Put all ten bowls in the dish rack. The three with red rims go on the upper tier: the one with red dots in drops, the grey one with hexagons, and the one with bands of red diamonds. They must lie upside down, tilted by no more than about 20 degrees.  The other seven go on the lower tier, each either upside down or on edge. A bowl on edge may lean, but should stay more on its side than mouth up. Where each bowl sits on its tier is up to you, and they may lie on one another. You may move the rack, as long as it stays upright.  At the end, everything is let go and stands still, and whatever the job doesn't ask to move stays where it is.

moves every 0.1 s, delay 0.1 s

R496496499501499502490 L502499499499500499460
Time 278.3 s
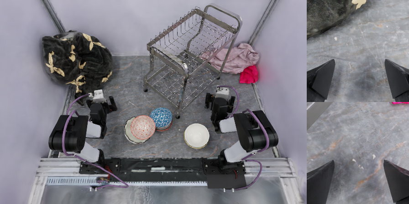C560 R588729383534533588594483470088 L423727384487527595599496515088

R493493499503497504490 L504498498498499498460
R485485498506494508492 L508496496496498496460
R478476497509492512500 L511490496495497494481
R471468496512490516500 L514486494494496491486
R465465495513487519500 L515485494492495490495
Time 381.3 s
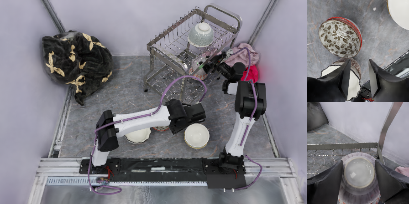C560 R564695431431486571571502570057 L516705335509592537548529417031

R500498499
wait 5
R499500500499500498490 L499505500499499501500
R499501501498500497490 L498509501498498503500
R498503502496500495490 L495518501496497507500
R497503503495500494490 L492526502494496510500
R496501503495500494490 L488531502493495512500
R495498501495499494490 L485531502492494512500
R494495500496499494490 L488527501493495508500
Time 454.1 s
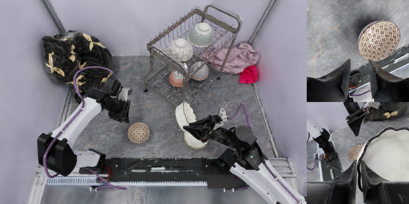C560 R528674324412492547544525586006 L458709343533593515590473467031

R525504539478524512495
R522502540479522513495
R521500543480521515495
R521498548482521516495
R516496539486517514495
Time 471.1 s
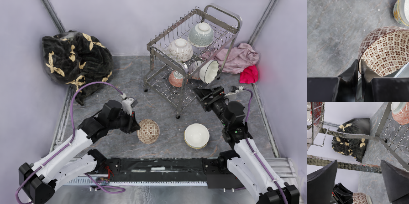C560 R542677362456505590530595510077 L478703333568562540571458444004

R473502458493485512500 L529457504520505473497
R475501459493485511500 L528455503521505473497
R477503462493486510500 L526454504521504474497
R478502461492485510500 L526451503522504472497
R479501460492485510500 L525448502523504471497
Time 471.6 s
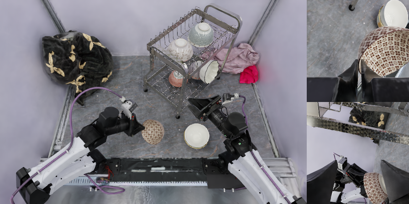C560 R533673347440498580513598513077 L484699332579544544561456434004

R483502466493487509500 L522450502521503473497
R485502468494487508500 L521445501523503471497
R489504473494490507500 L520441500524503470497
R492504479495492505500 L517444500521502472497
R494503483495493504500 L515442498521502471497
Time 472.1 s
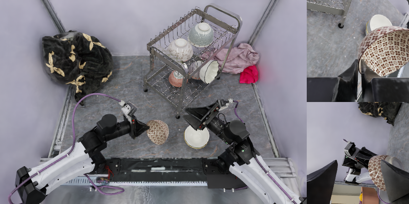C560 R527670335428493569500599511077 L489695330585525545552458426004

R497505490496496502500 L514441498521502471497
R496506491496497502500 L512442497521502472497
R496506491497497501500 L509446498518501475497
R497506494497498500500 L507446498517501476497
R500506499 L506449498516500477497
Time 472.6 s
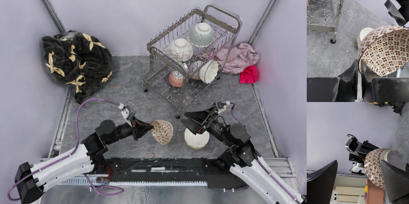C560 R525669330424491564495600508077 L493689329589506545543461419004

R501506501 L506452497516501478497
R501506500 L505454497516501479497
R501505500 L503453497516500479497
R501505500 L502453496516500479497
R500504500 L500454496514500480497
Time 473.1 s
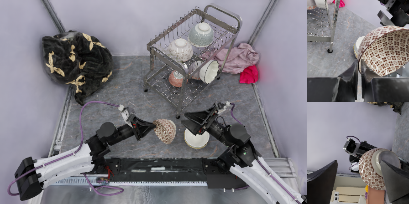C560 R525670330424492564495600507077 L496686328590497544540463416004

R500504500 L498457497512500482497
R500502500 L496459498511500484497
L496462498510500485497
L496464497510500486497
L496464497509500486497
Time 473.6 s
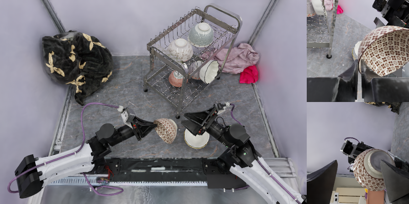C560 R525671330424493565496600506077 L497684328589492544538464415004

L496465497509500486497
L497468497508501487497
L497473498507501489497
L498479498505501492497
L499484499504500494497
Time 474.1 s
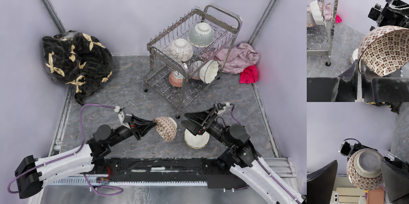C560 R525671330424493565496600506077 L496678328588482543536466413004

L499489498502501496497
L500493499
L500498500
hold
hold
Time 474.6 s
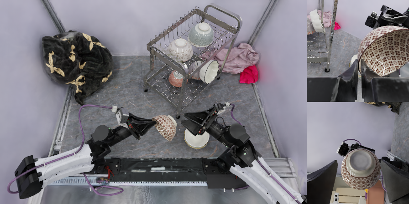C560 R525671330424493565496600506077 L496675328587477543534467412004

hold
hold
hold
hold
hold
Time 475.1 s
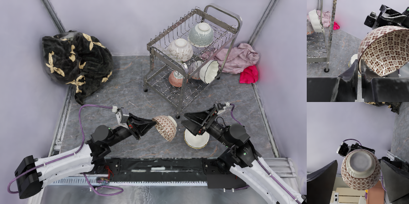C560 R525671330424493565496600506077 L496675327588477542534467412004

R494500501
R489500501
R479501503502500499500
R474503505
R476502508503503498500
R486500509504505499500
R490495507505505500500
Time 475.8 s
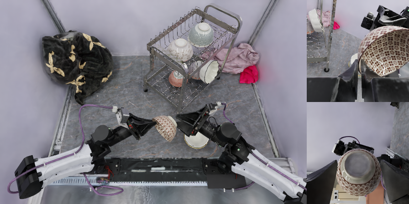C560 R517673330422496562498600504077 L496675327588477542534467412004

R491494505505504500500
R489497502504503499500
R488499502503502499500
R492497502503502500500
R493495501503502500500
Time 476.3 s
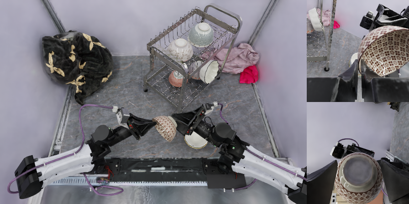C560 R513673331423495564499600505077 L496676327588478542534467412004

R493495498503502500500
R491496496503501500500
R493496497503501499500
R496496501503502499500
R499496502503502499500
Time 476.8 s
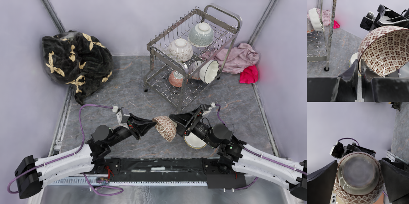C560 R511673330423495564498600506077 L496676327588478542534467412004

R499495500
R498495500
R498496499
R498496499
R498496499
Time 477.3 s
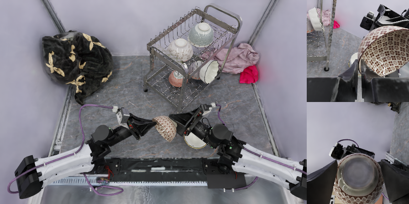C560 R511673330424495565499600507077 L496676327588478542534467412004

R499495500
R500495500
R500495500
R500495500
R500496500
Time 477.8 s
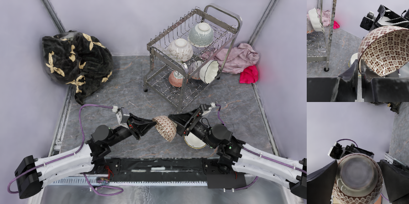C560 R511673330424494565500600508077 L496675327588478542534467412004

R500497500
hold
hold
hold
hold
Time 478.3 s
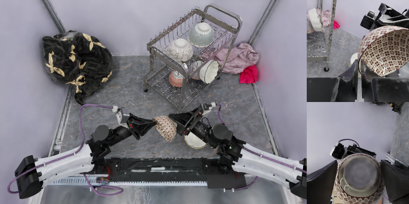C560 R511672330424493565499600509077 L496675327588478542534467412004

hold
R500501500499500500460
R500501500499500500460
R500501500499500500460
R499501498500498500460
R499501498500498500460
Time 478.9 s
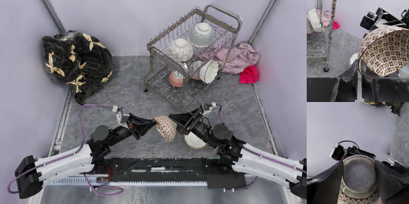C560 R511672331426494566499600509056 L496675327588477542533467412004

R499501497500498500460
R499501498
R499501498
R499501498
R499501498
R499501498
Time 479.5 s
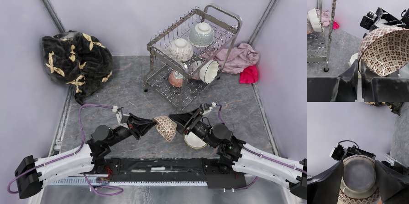C560 R511672331425494566499600509056 L496675327588477542533467412004

R499501498
R499501498
R499501498
R499501498
R499501498
R499501498
R499501498
R499501498
R499501498 L500501500500499500529
R499501498 L500501500500499500529
L500501500500500500525
R503499505500504501490 L500506501
R504498507500505502490 L500508501
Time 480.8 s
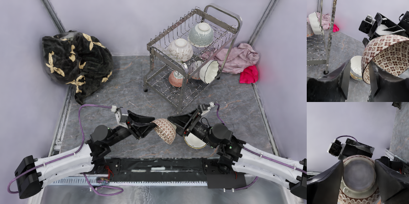C560 R510672329422495562500600508056 L496673327587475542533467412031

R504498507500505502490 L501508500
R504498506500504501490 L501508500
R504496505500504502490 L501508500
R503495504501503502490 L500506500
R502495503 L495507497
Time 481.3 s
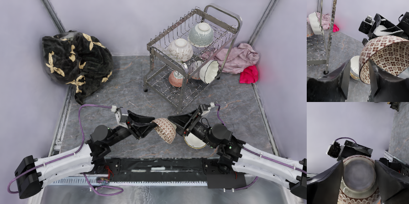C560 R510673330423495564501600508056 L496673327587475542533467412031

R501495501 L490509495
R506494503 L481513491
R511494505 L475519489499499503500
R521495511502500499490 L479526486499502509500
R527499515504501496490 L486533483500506516500
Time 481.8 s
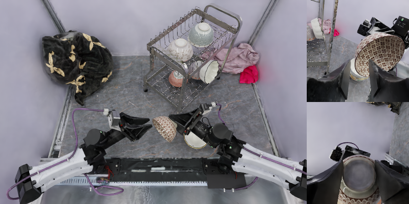C560 R512672332425494566499600509056 L489670324585468542532468411031

R531505516507500491490 L501535484502510523500
R530512515510499487490 L511535485504512528500
R519515506508496487490 L512523487505511522500
R517521505509495484490 L514515488507512520500
R518523504510494483490 L515514488509513520500
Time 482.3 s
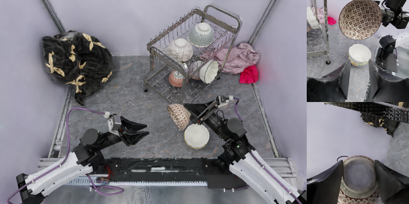C560 R527669342434488574505598520056 L488676319593483533529478407031

R516520503509495485490 L513510489508511517500
R523518506511498484490 L515508489509512517500
R522514503514497483490 L516508489511514518500
R517511500513496486490 L513507491509512515500
R523511504514499485490 L515508492510514516500
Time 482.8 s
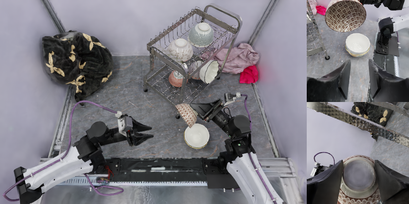C560 R538675348435490576522593531056 L494678317598500520520491402031

R522513504514498483490 L515510490510515516500
R517511502511497486490 L512506490509513513500
R522513509511500484490 L515507491509515514500
R521513510512499483490 L515510491510516516500
R525513520514502480490 L518509491512519518500
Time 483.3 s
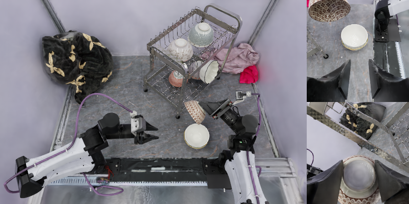C560 R548677352437488577538582543056 L500681316598517508508502400031

R528514529515505479490 L521508491513521518500
R518513534516504479490 L519515491512521519500
R512509538519504478490 L517518491511521519500
R508502530517504482490 L509513490509518514500
R502496533520505482490 L509510491509518512500
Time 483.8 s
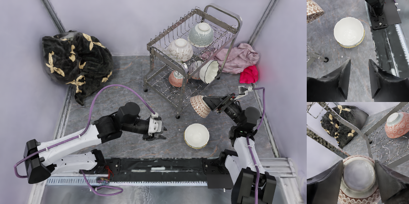C560 R556687365440493580557567548056 L510685316591539490483515403031

R499491537522505482490 L509512491508518513500
R498488536521505484490 L509511491507517512500
R495490541520506485490 L510512492506517513500
R493493542520508485490 L508514492506518513500
R490488540521507485490 L508511492506517512500
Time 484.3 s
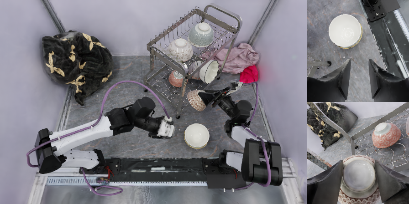C560 R554690375440491580566551555056 L514687316584551482468521408031

R488490543521508486490 L509514491506519513500
R488491544521509486490 L508516490506520514500
R491489537519508488490 L506513491505517512500
R490490538518507489490 L505515492505517513500
R489489539519508489490 L504516492505518514500
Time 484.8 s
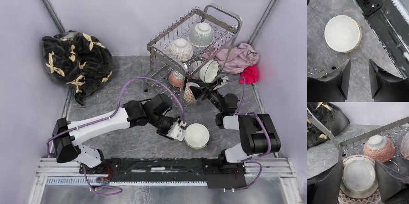C560 R546694389442486580575530559056 L521692317571565472447523418031

R489489537517506490490 L504513493505516513500
R487493538515506490490 L505517495506518515500
R489493537513506491490 L502520495507519517500
R492490531512505493490 L499516496505516514500
R493491526510504494490 L499519496506517515500
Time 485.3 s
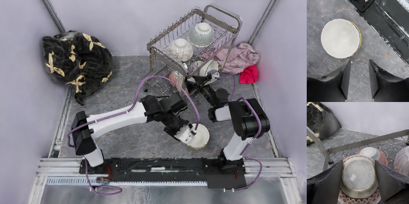C560 R540695400444482581579516559056 L528695317558574467431522431031

R496491521508503495490 L496521496506518517500
R497489518508503496490 L497515496505515514500
R498489514506502497490 L496517495505515515500
R499490508505501497490 L490518494504514515500
R500490506504501498490 L493514496504515514500
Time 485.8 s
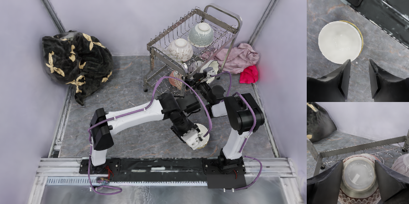C560 R539696406445480581581510558056 L532700318541584465417518447031

R500490506504501498490 L492513495502512512500
R500490506504501498490 L489513495502510512500
R500491506503501499490 L487512494501509512500
R500495504 L490510494502510511500
L491510494501509510500
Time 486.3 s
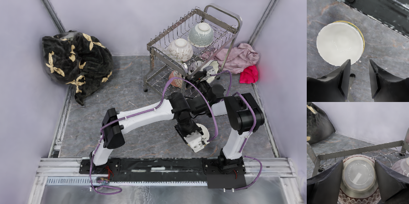C560 R539693407446478581582507557056 L534703319531589466411515457031

R499502500 L489511494501509511500
R499502500 L488511494501508511500
R499502500 L488508495500506510500
R500502500 L487506494499505508500
L486505494498503508500
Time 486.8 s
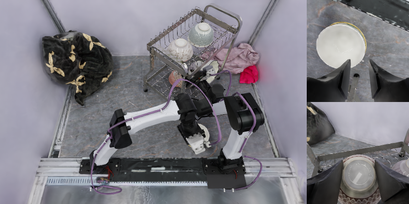C560 R538693407446478581582507557056 L535705319525591467408512464031

L486504494498503507500
L487503494498502506500
L488504494498502506500
L489504494498502506500
L492503495498501505500
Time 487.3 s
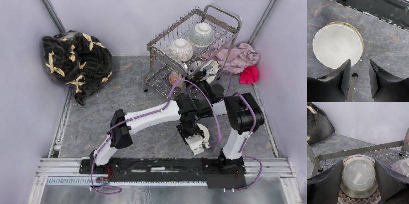C560 R538694407446479581582507557056 L534705319522591466407509465031

L495502496498501503500
L498500498
hold
hold
L502499500
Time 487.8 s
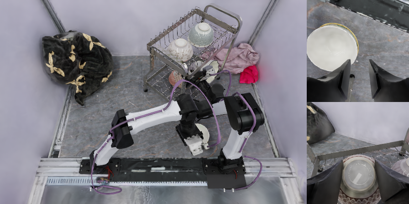C560 R538694407446479581582507557056 L532706318518592465406506466031

L502499500
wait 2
R496501506501500499490 L501502500502499499500
R493502512502500498490 L500504501504499498500
R488504521502500496490 L500511503509498497500
R484510526500500495490 L500513505514498496500
R484516524497500494490 L502509509521497492500
R486518521496501494490 L505505513525496489500
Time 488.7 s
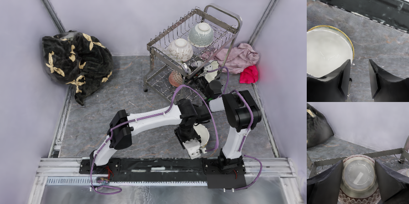C560 R535691413445476580582504558056 L530713317515594468405504468031

R489520518494501493490 L509507516524495488500
R490521517494501493490 L513510518522494488500
R492521515493500493490 L517513519516494489500
R493522512492500493490 L516515517512494491500
R494521509491500493490 L514511514508495493500
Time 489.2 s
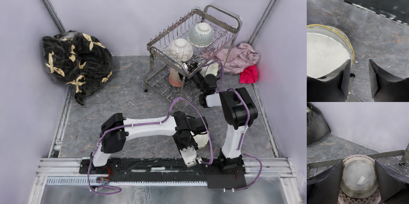C560 R532693420444483581582501557056 L531721319521597489406517470031

R493520507491500493490 L512510512506496494500
R493518505491500494490 L508508509504496496500
R494514503492500494490 L504508507504497498500
R495511502493499494490 L501507507503497499500
R496508501494499494490 L500507506503497500500
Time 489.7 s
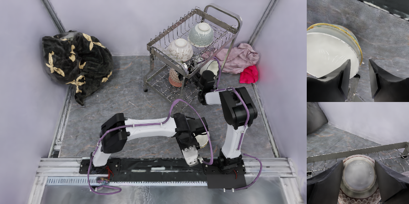C560 R531699422444493582583502556056 L534722320526596491407523470031

R496504501494499494490 L499507506503497500500
R495502501495499495490 L499507505503497500500
R494500501495499495490 L499506505502497500500
R494497501496499495490 L500503504502497500500
R494496501496499495490 L501500503
